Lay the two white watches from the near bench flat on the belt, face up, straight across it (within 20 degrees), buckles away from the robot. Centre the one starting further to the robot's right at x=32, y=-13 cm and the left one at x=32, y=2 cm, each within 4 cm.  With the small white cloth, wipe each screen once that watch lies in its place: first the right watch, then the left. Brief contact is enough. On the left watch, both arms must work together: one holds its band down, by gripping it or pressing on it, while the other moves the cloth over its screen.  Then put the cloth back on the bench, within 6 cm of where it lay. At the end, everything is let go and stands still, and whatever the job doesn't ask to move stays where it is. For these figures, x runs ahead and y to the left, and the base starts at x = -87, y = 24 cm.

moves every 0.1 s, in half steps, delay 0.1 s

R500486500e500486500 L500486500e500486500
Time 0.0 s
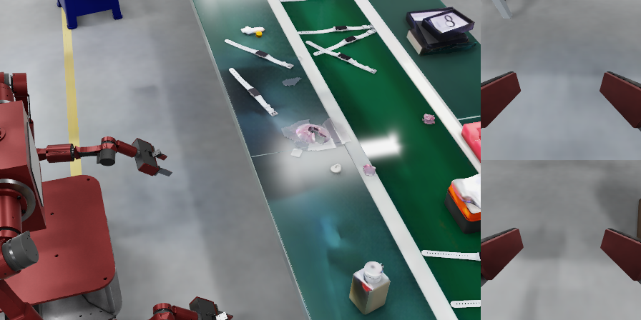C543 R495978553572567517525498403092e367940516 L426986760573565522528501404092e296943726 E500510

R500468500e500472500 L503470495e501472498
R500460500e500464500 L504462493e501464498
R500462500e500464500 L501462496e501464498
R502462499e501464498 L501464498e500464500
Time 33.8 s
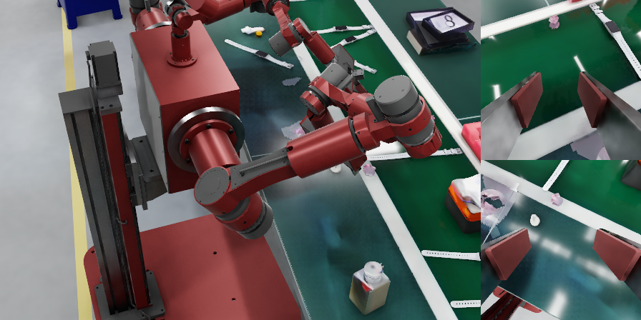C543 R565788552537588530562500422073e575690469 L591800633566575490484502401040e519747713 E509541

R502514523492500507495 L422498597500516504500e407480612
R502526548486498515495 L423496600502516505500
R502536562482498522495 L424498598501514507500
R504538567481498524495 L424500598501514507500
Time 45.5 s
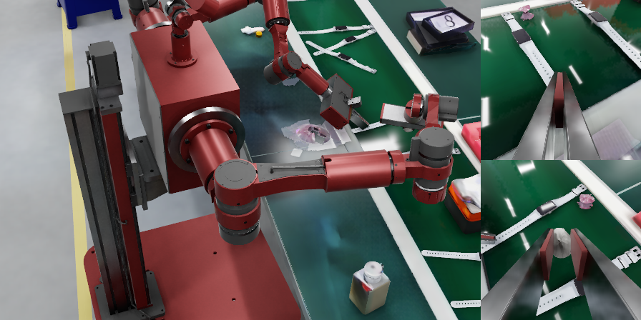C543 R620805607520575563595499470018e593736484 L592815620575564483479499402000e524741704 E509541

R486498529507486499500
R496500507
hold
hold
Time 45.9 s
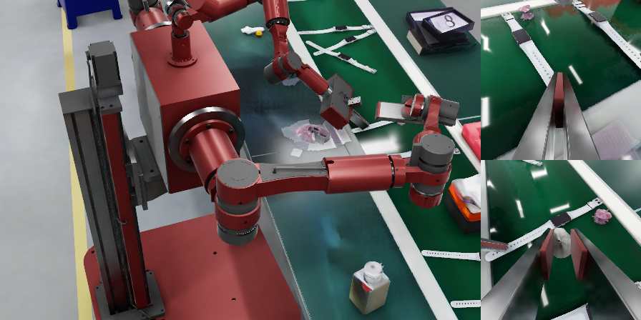C543 R616805615513571569598500481018e593742488 L592815620575564483479499402000e524741704 E509541

hold
R509506522 L500504500
R517514547500502500500 L500504500
R516518562
R518520565500504500500
R517522560
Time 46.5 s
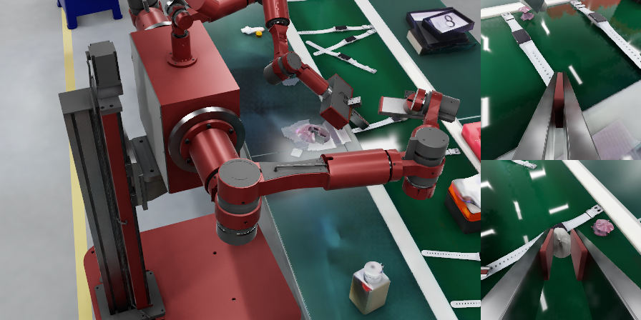C543 R620807624515571569598500479018e592745497 L592815620575564483479499402000e524741704 E509541

R513520554
R506522532
R498522513
R495520502
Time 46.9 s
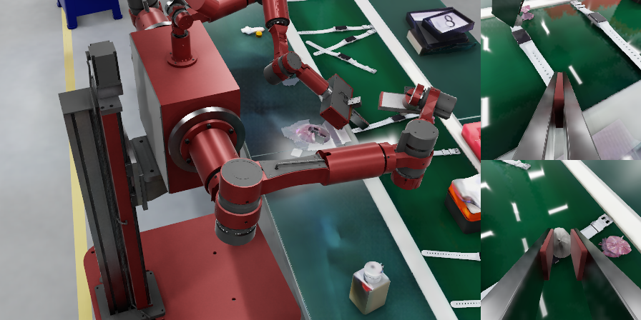C543 R622811633515571569598500479018e590749507 L592815620575564483479498402000e524741704 E509541

R492516498
R490510497503502499500
R489504495505502498500
R488502494
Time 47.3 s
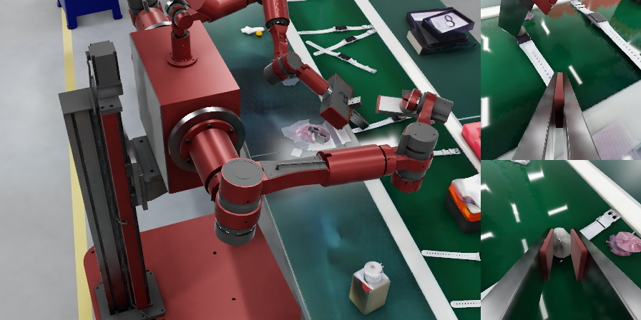C543 R621814633516570570597500478018e590751506 L592815620575564483479498402000e524741704 E509541

R488502494504500500500
R488502494
R488502494505500498500
R487502495
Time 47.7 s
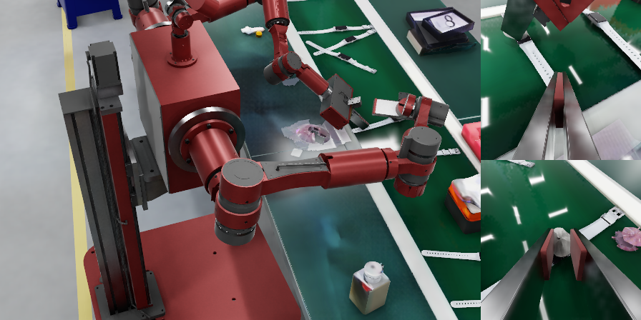C543 R618814632517567572597500478017e591751503 L592815620575564483479498402000e524741704 E509541

R488502494504500500500
R493500496
hold
hold
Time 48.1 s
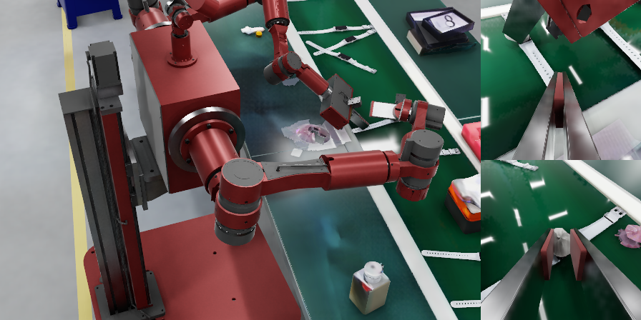C543 R617814631517565574597500478017e592751500 L592815620575564483479498402000e524741704 E509541

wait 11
R500472496 L495482504
R500444491 L493464505
R488440476495506502500 L485454517500500500514
R474450462487512507500 L479454528500500500509
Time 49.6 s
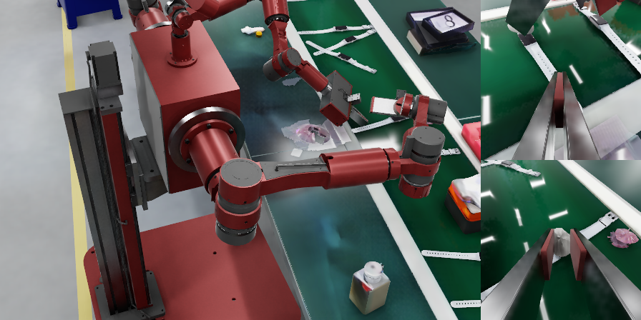C543 R615808629517566573597501477017e592745499 L591812621574565484480498402004e523737706 E509541

R451468441477518511500 L471458544500500500511
R433486425469526516500 L465462556501500498510
R425492422467526517500 L463464560501500498516
R425496422467526517500 L465466556500500500513
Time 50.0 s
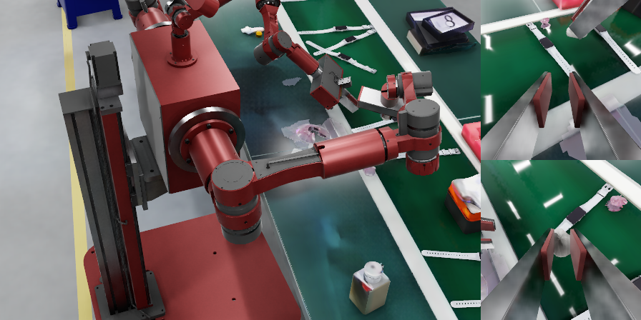C543 R604803615519580556591506460017e590727497 L584803631574565484480499402024e517731715 E509541

R425498419467528517500 L471472548500500500510
R422494420467528517500 L476476539500500500508
R422494420468528519500 L487486520
R421496422468528519500 L499496506
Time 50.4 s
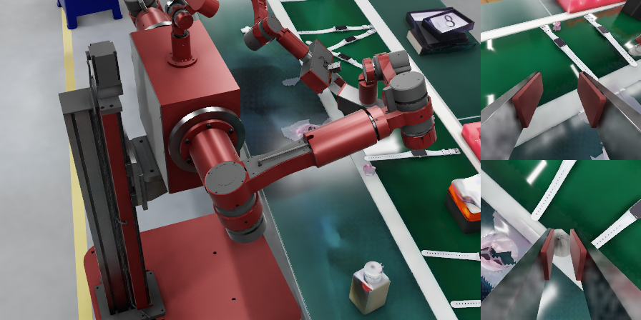C543 R587803598516594530579506439017e585713501 L578798640574565484480499402039e509728724 E509541

R429502428469526518500
R435506433471524517500
R451524450482514509500
R467544468494504504500
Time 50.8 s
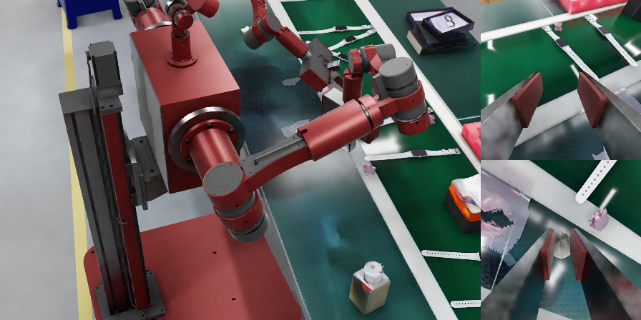C543 R572805583507600507566500425017e582708504 L578798640574565484480499402040e509728725 E509541

R480550478
R483550485
R490538493
R496528498
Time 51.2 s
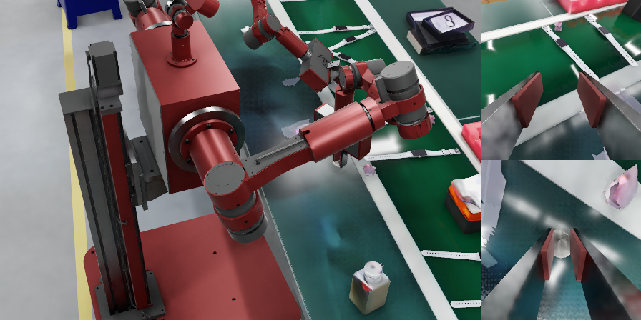C543 R568814578506600505565500424017e583711505 L578798640574565484480499402040e509728725 E509541

R499514502
hold
hold
hold
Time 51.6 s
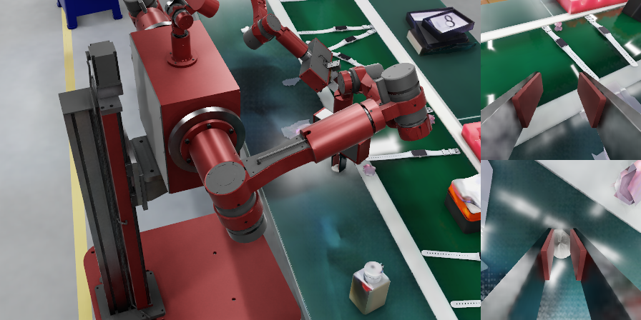C543 R567817578506600505565500424017e584713505 L578798640574565484480499402040e509728725 E509541

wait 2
R500500500500500500525
R500500500500500500525
R500500500500500500506
hold
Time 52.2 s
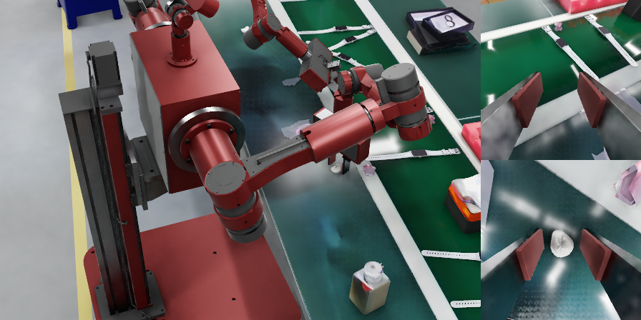C543 R567817578506600505565500424042e584713505 L578798640574565484480499402040e509728725 E509541

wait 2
R501480498
R501460498
R499448497
R494444495
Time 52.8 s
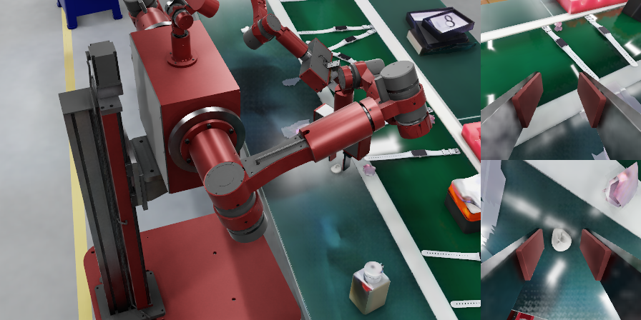C543 R567812578506600505565500424042e583710504 L578798640574565484480499402040e509728725 E509541

R488442487
R486440484
R487448486
R488460489
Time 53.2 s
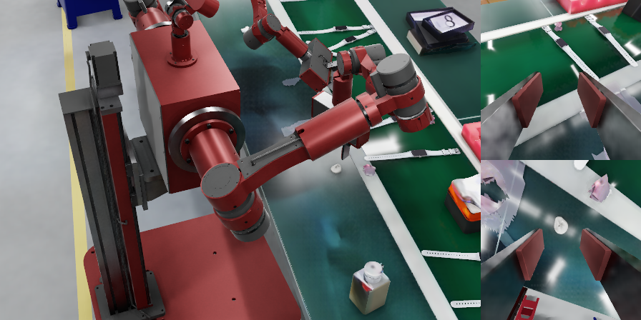C543 R565800575506600505565500424042e581703500 L578798640574565484480499402040e509728725 E509541

R493478492
R498494499
hold
hold
